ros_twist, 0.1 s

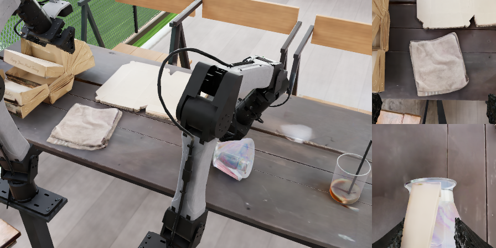R 333 -205 133, 5 51 -86, 100 0 6, 42. L 280 278 312, 48 1 -88, 0 -100 -1, 94. Camera -534 -495 877, 71 33 -62, 43 -90 0

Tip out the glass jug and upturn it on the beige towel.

right_twist: {linear: {x: 0.000, y: 0.000, z: 0.000}, angular: {x: 0.00, y: 0.00, z: 0.00}}
right_gripper: {position: 0.000}
left_twist: {linear: {x: 0.000, y: 0.000, z: 0.000}, angular: {x: 0.00, y: 0.00, z: 0.00}}
left_gripper: {position: 0.094}
